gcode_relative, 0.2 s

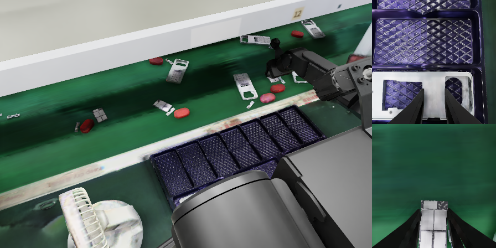R 614 -371 19, 54 -2 -84, -3 -100 0, 37. L 100 -77 19, 1 -50 -87, -100 0 0, 27. Camera -59 288 747, 59 -25 -77, -39 -92 0

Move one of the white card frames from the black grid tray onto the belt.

T1 G91 G1 X-0.6 Y-0.5 Z-0.1 A0.5 B0.0 C0.4 S33.2
T2 G91 G1 X0.0 Y0.0 Z0.0 A0.0 B-0.3 C0.0 S21.3
